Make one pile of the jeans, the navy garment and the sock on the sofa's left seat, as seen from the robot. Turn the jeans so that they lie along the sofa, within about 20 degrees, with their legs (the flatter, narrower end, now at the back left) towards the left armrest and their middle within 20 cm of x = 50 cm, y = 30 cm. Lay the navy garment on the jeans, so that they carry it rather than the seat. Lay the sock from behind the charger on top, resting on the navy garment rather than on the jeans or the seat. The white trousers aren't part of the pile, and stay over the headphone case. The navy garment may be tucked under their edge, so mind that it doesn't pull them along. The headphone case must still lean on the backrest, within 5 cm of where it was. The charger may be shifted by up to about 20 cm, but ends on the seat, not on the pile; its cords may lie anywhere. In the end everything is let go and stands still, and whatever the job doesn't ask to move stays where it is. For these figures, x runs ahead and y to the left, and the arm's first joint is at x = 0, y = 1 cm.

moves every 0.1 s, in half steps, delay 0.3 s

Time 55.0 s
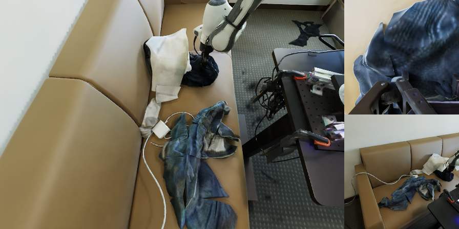C564 R544680419500600499485499401054e595522377

R493540500503504501460
R492540498503504501460
R492540498503504501460
R492540498503504501460
R492540498503504501460
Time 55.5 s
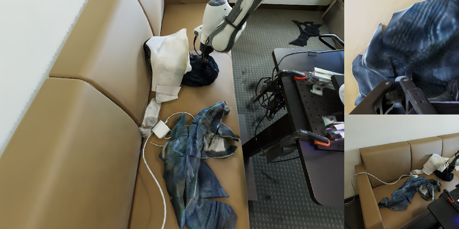C564 R544680419500600499485499401046e595522377

R493540500
R493540500
R493540500
R493540500
R493540500
R493540500
R493540500
R493540500
R493540500
R493540500
R493540500
R493540500
R503534498
R512526497
R523520495
R533512493
R544504491
R555498489
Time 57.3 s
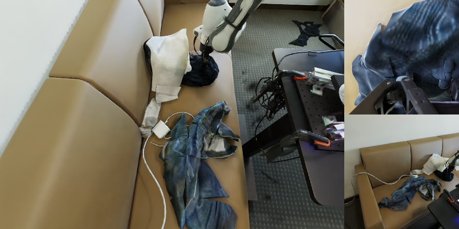C564 R544681419500600499485499401044e595522377

R567488486
R576480485500504496490
R589468483
R598456482
R602444482
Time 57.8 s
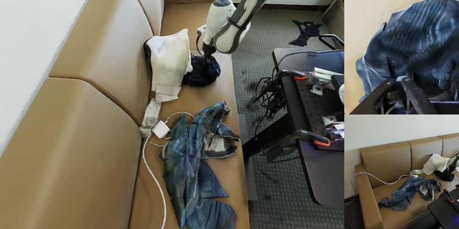C564 R547679418498600500485500401043e596519378

R600434481
R586422483
R570412484502500499460
R546402487502502499461
R529396489503502501462
